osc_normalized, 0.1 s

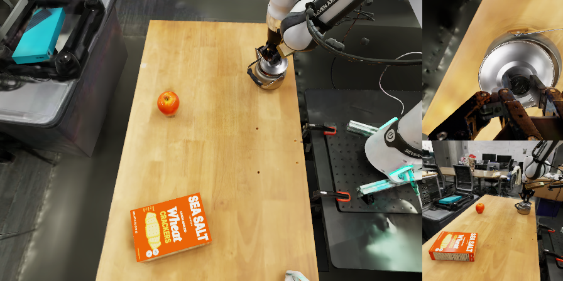R 344 -306 109, -10 -12 -99, 84 52 -15, 25. Camera 517 366 809, 3 -44 -90, -100 -6 0

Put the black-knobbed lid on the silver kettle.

[0.005, 0.006, -0.006, 0.019, -0.012, 0.005, 1.00]
